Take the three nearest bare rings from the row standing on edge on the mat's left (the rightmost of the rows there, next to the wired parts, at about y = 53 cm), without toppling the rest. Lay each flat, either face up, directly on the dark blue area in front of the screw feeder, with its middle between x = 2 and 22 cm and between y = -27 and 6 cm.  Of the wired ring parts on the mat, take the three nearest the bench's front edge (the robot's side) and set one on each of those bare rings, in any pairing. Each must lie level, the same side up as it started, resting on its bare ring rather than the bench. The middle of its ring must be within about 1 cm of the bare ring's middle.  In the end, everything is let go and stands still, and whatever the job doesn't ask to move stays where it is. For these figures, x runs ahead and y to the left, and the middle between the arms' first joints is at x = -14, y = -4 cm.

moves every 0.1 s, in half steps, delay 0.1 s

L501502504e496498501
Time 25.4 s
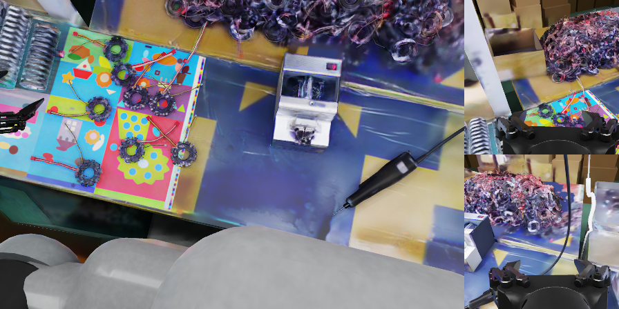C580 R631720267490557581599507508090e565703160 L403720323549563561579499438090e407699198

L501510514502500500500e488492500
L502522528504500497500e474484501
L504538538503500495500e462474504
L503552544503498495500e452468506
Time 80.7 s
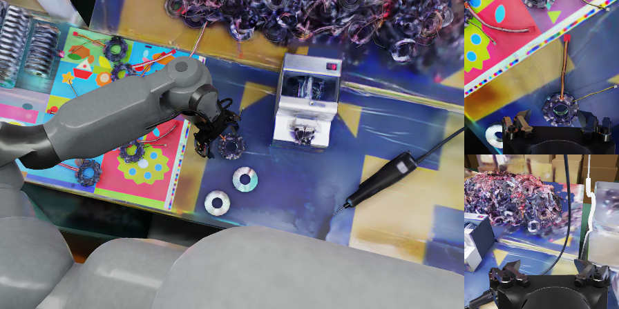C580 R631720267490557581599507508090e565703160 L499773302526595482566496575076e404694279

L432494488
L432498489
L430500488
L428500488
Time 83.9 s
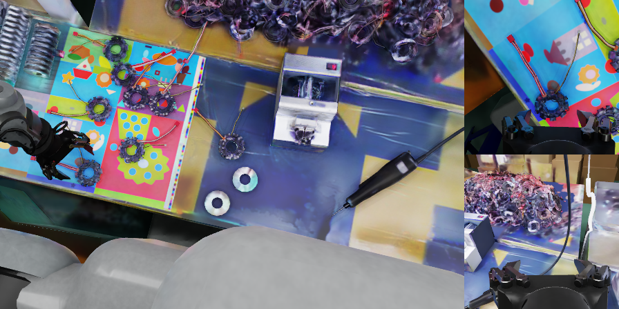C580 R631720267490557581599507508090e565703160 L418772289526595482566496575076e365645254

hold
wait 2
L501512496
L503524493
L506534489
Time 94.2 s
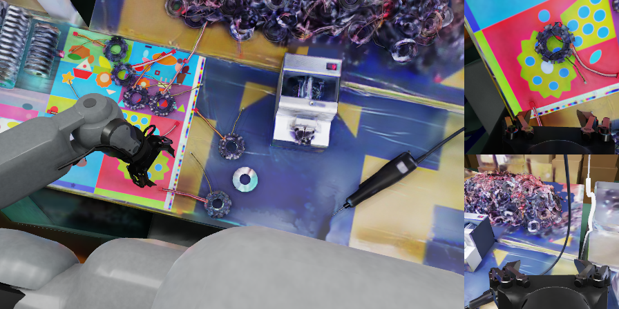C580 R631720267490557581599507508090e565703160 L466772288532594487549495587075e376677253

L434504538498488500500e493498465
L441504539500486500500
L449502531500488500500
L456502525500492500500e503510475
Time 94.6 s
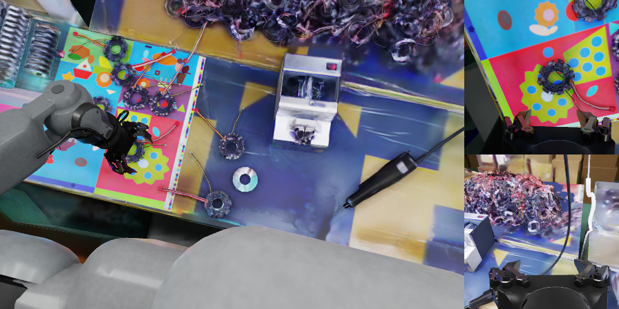C580 R631720267490557581599507508090e565703160 L454772296533594489542495591075e374675248

L477502515e512530467
L484504510500494498500
L482502512
L477502515498496500500e510520481
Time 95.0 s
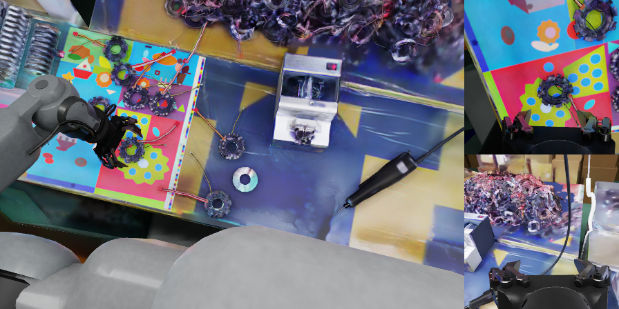C580 R631720267490557581599507508090e565703160 L449772299534593490539495592075e375677244

L482502512e516530476
L489502508500496500500
L489502506
L491500506500496500500e509516486
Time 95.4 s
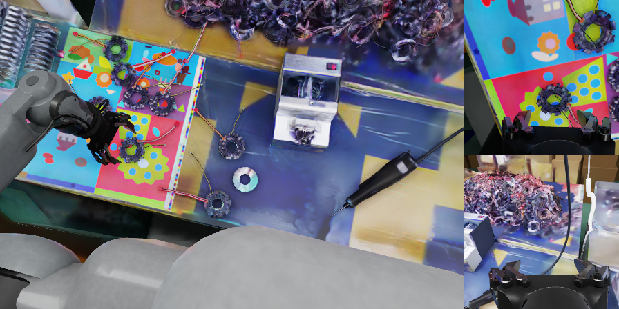C580 R631720267490557581599507508090e565703160 L446772301534594490538496592075e377680241

L489500506e512520481
L493502506
L491502506
L495502503
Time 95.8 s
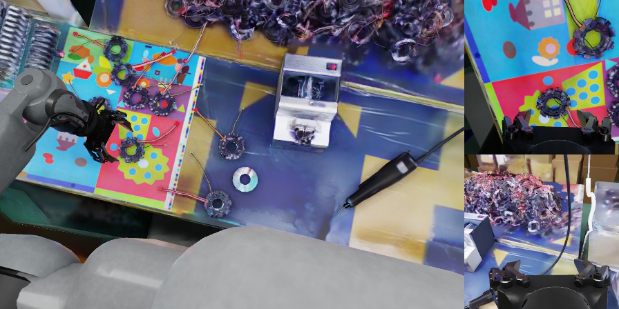C580 R631720267490557581599507508090e565703160 L444772302534594491537496593075e378683239

hold
Le507510493
Le507510493
hold
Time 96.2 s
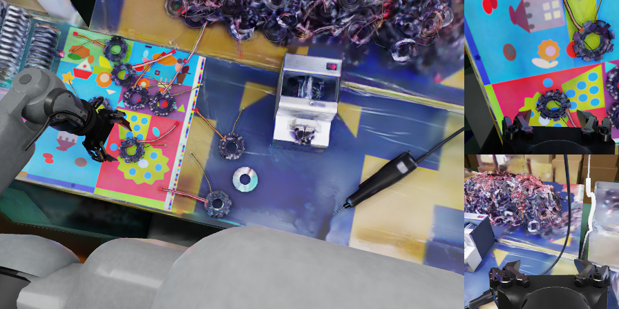C580 R631720267490557581599507508090e565703160 L444772302534594491537496593075e378683239

hold
hold
L502510498
L505522497
L509532496500498498500
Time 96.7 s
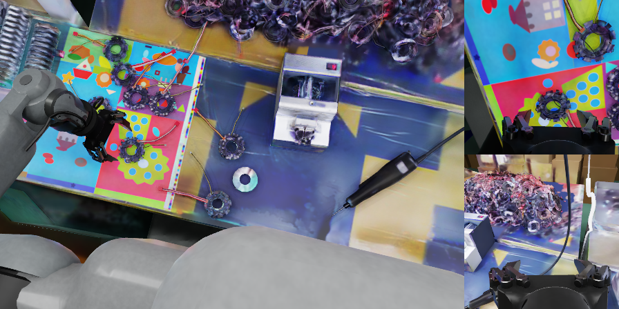C580 R631720267490557581599507508090e565703160 L444774302534594491537496593075e379684239

L512536498
L507530496
L508522498
L504512501e515518495
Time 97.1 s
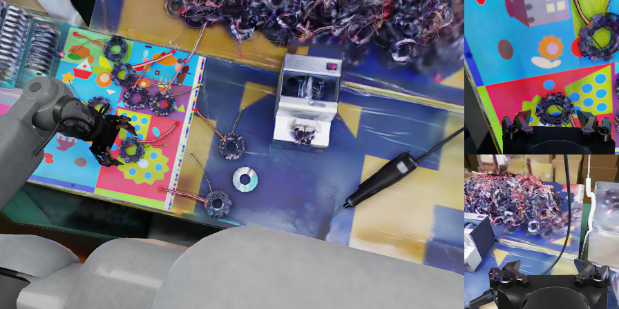C580 R631720267490557581599507508090e565703160 L446780301535593491536496593075e381687238

L504506501e513516493
L502502502500500500471
L498500500500500500471
L500500502500500500479
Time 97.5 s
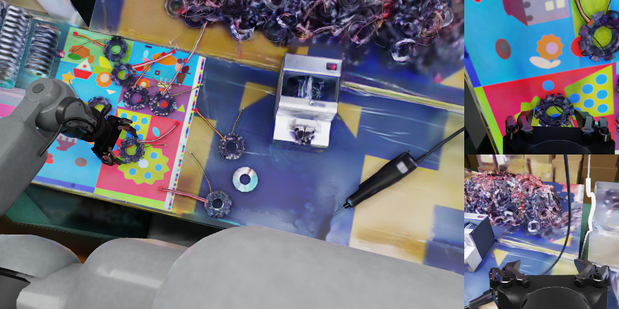C580 R631720267490557581599507508090e565703160 L446781301535593491536496593064e383689237

L500500502500500500487
L500500502500500500487
L500500500500500500487
L500484500
L500470500
L500456502
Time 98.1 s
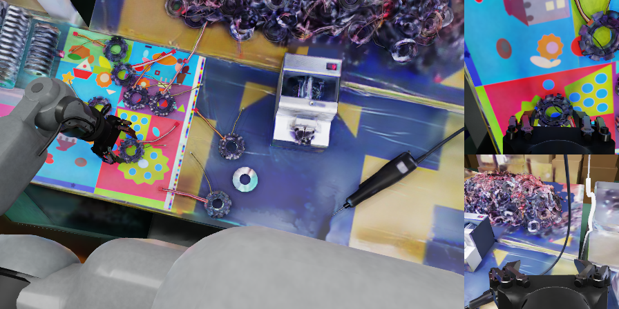C580 R631720267490557581599507508090e565703160 L446780301535593491536496593061e383689237

L500448500
L502466500
L502488502
hold
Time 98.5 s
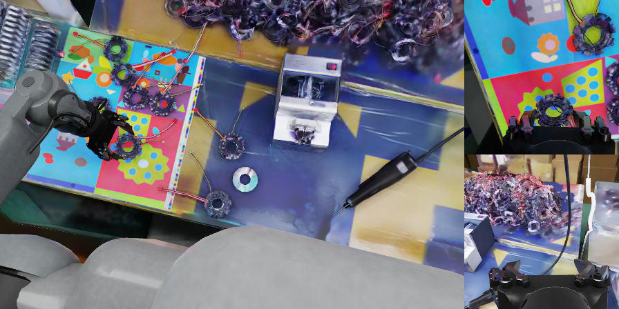C580 R631720267490557581599507508090e565703160 L446772302535593491536496593061e380686237

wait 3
L509498496
L519496494500504500490
L541492490500508500490
L557488488500508500490
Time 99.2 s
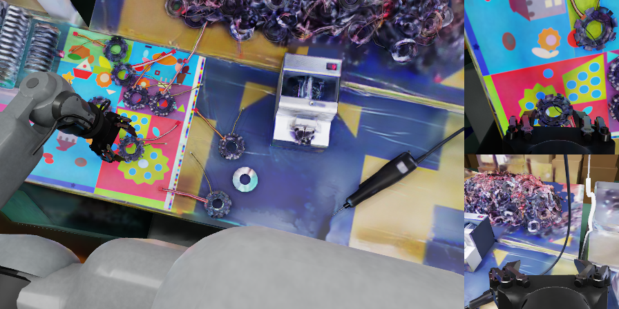C580 R631720267490557581599507508090e565703160 L448772300534593490537496593061e381687237

L570490483502510498490
L572494483502512498490
L574498481500512500490e517516531
L574498483500510500490e516512538
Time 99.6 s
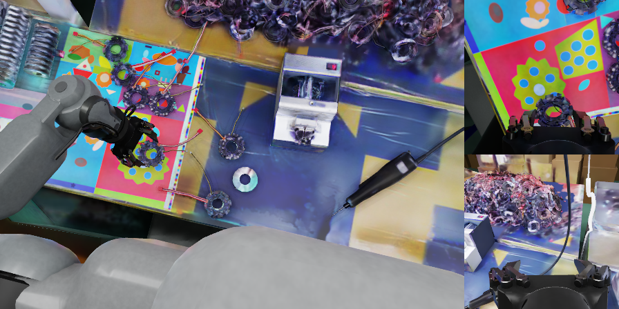C580 R631720267490557581599507508090e565703160 L461771297534593488543496590061e385692240

L572498483500512500490
L574498481500512500490
L574498483502510498490
L574498483502510498490e521510543
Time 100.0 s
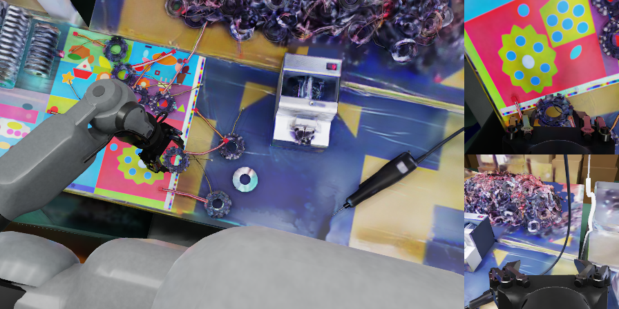C580 R631720267490557581599507508090e565703160 L475771293532593485550496587061e390696247

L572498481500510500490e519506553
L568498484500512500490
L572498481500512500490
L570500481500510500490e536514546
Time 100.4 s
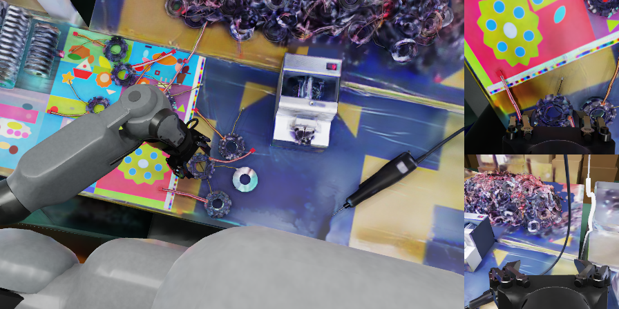C580 R631720267490557581599507508090e565703160 L489771289532593483556496583061e396699255

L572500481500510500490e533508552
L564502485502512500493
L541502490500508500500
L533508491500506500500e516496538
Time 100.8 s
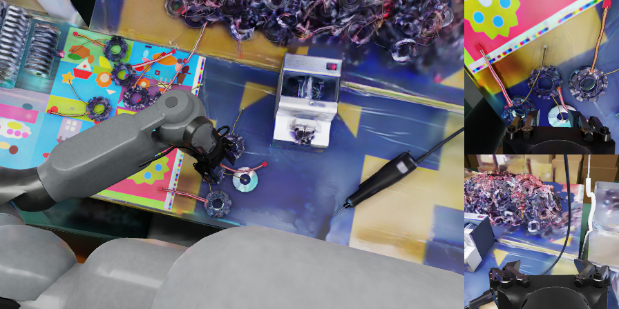C580 R631720267490557581599507508090e565703160 L503771285531593481562496578047e403702262

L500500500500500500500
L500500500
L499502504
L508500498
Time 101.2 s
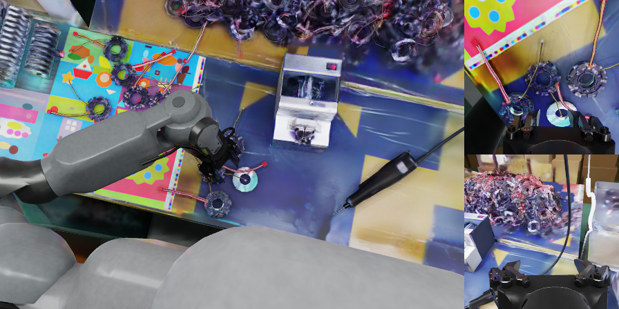C580 R631720267490557581599507508090e565703160 L505771285531593480562496578047e404701266

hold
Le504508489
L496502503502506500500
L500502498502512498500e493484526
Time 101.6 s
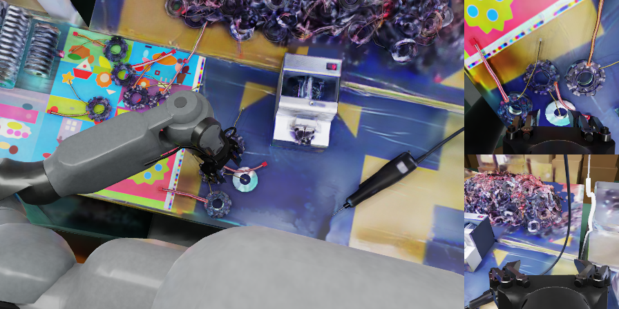C580 R631720267490557581599507508090e565703160 L505771285531593480563496578047e404701266

L494502501504522501505e491472545
L488502509509532502505
L489500504508538500506
L486502503508540500500
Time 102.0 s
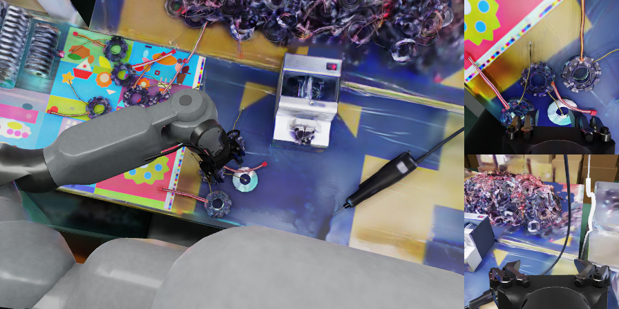C580 R631720267490557581599507508090e565703160 L503771285527594478576493565051e404698272

L487502507508540500500e501472545
L487502507509538502500e500468549
L486502509511538502505
L489502504510540500505
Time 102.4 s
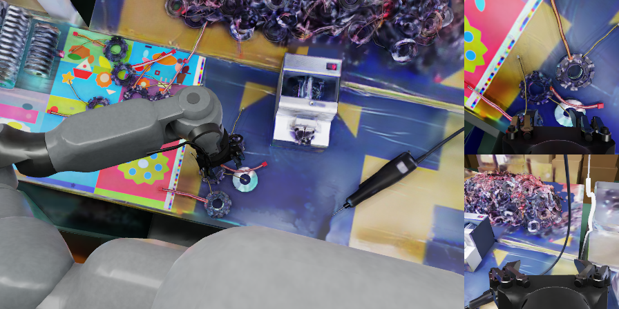C580 R631720267490557581599507508090e565703160 L500772286521595477591490541054e404693280

L488502502508540500506
L489500504508540500500e507470542
L491500504508540500505e505466546
L488500509511540502500
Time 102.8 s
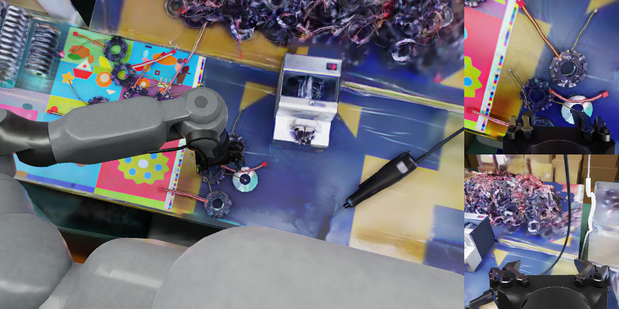C580 R631720267490557581599507508090e565703160 L496772287515596477598488512060e405690285

L489500504510540500505
L492500502508540500500
L493500504508540500505e510470537
L493500506508540500500e511462543
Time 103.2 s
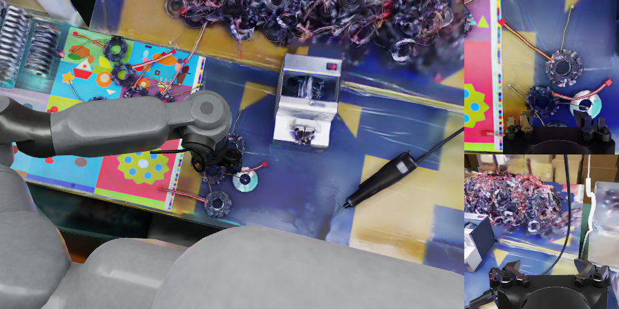C580 R631720267490557581599507508090e565703160 L493773288508598480598488483066e406686290

L489498506510540500505
L489500504510540500500
L490500500508540500500e510470531
L493500504508540500500e514462536
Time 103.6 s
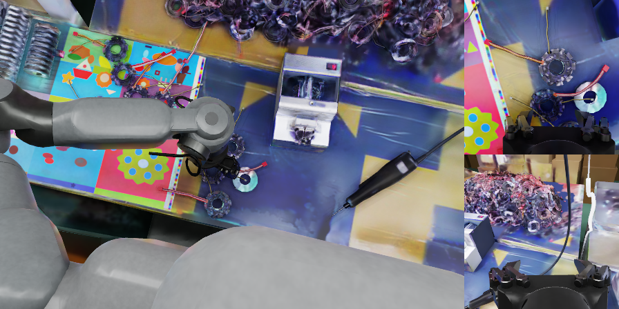C580 R631720267490557581599507508090e565703160 L490773290503599485589490456070e408680296

L495498505506524501500
L496498501504524501505
L495500503506534501505e512470526
L498498502506524499500e515462532
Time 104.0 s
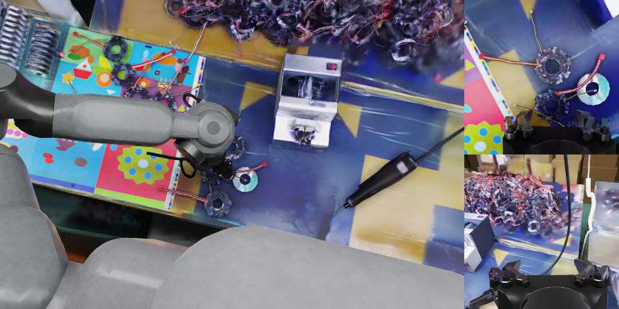C580 R631720267490557581599507508090e565703160 L489773292500599488578493438073e409675301

L495498503506522501500
L495500503506530501500
L498498498504520499500e509480514
L500498500502506500500
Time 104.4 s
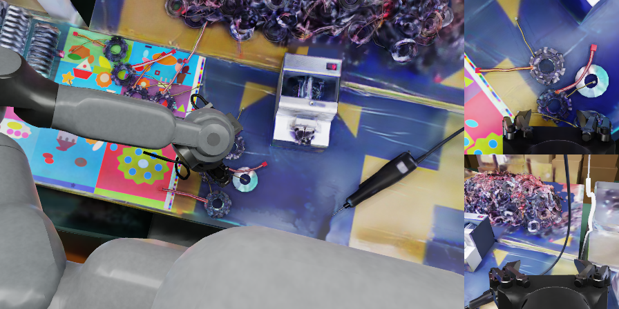C580 R631720267490557581599507508090e565703160 L487774293498600492566495425075e411670305

hold
hold
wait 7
L500512500
L500522500
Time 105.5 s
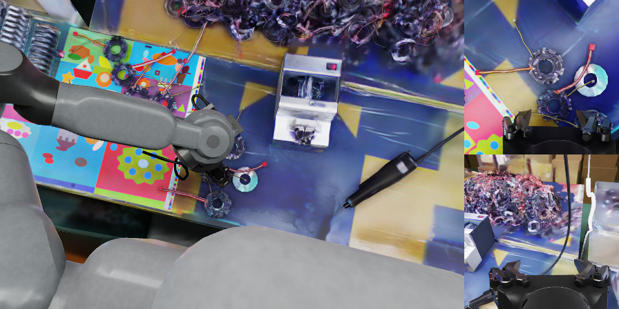C580 R631720267490557581599507508090e565703160 L488774294499600493565496424075e412668307

L500534498e524492516
L498540498e529486523
L495532507
L493526506
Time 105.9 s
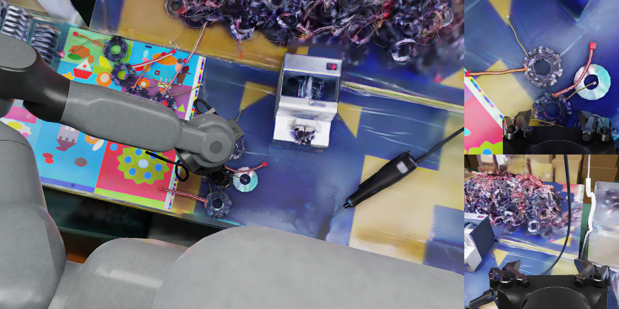C580 R631720267490557581599507508090e565703160 L488780293499600493564495424075e416668309

L498516502e522482518
L498510498e528470525
L497502505502500502472
L496502503500500502472
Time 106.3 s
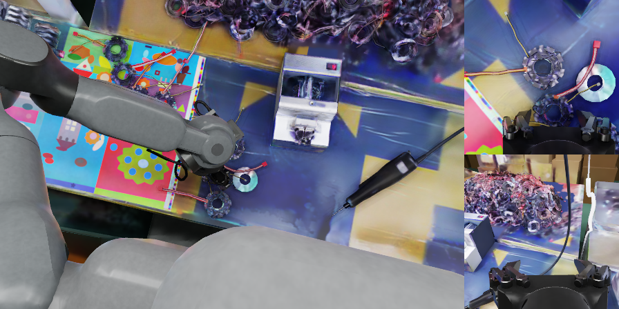C580 R631720267490557581599507508090e565703160 L488783293499600493565495424072e420665312

L498502498500500500479
L498500500500500500488
L498500500500500500488
L498500498500500500488
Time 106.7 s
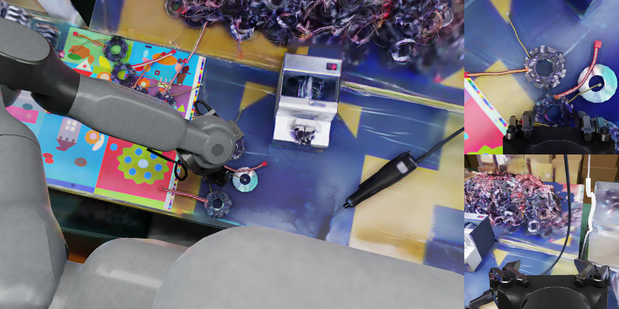C580 R631720267490557581599507508090e565703160 L488783293498600493565496424060e421664312

L504498497
L507496496
L515494495e533476522
L522492496e542470526
L516482501
L510476498
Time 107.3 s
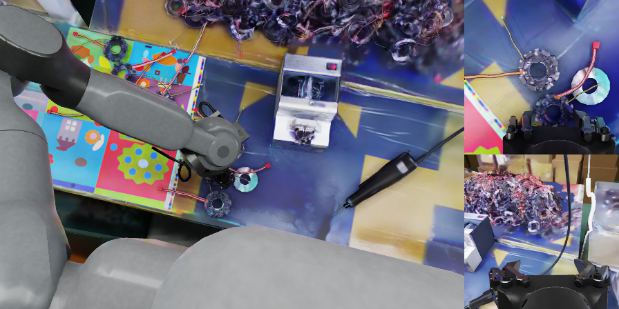C580 R631720267490557581599507508090e565703160 L490781292498600493565496424060e426661315

L510470498e515466515
L512466500e520458518
L507476505
L502492502
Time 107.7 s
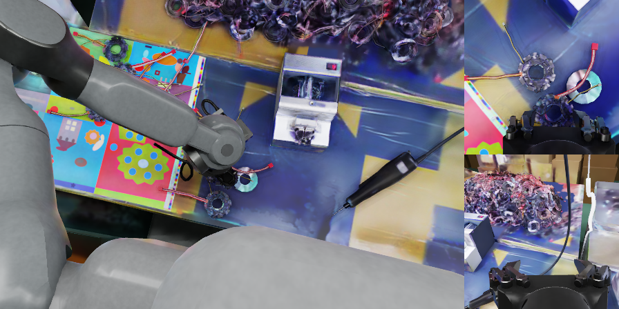C580 R631720267490557581599507508090e565703160 L492776292498600493565496424060e428656318

hold
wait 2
L512498498
L521498494
L543500491
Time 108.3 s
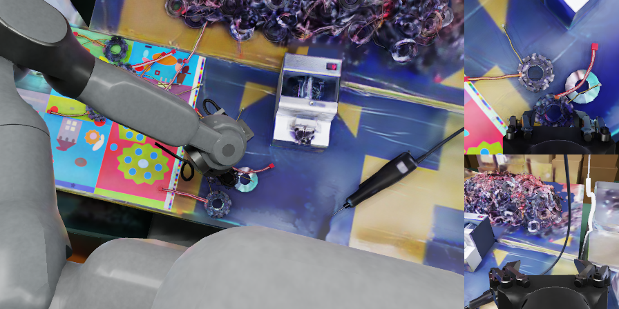C580 R631720267490557581599507508090e565703160 L493775292498600493565496424060e430655318

L551500489e560498512
L543500493e553492511
L531504500
L526508499
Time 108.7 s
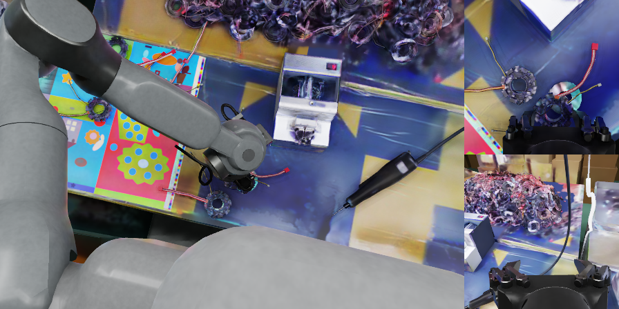C580 R631720267490557581599507508090e565703160 L502775289498600493564496424060e439656320

L525508495
L522506496
L516506497
L512508500
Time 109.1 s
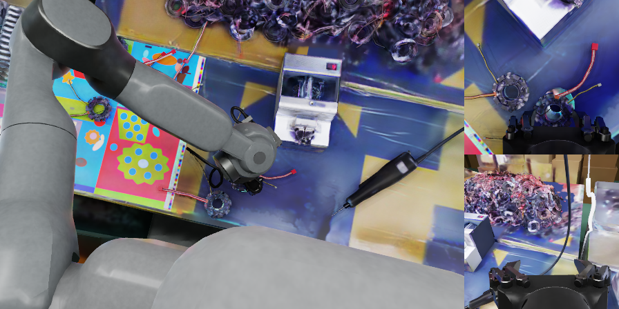C580 R631720267490557581599507508090e565703160 L506777288498600493564496424060e443657320

L506510501
L506510501
L506510499e511500502
L506510499e511500502
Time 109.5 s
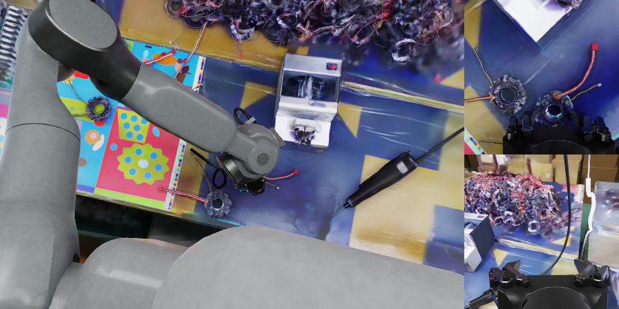C580 R631720267490557581599507508090e565703160 L507779288498600493565496424060e445659320

L502510502
L503506504
hold
hold
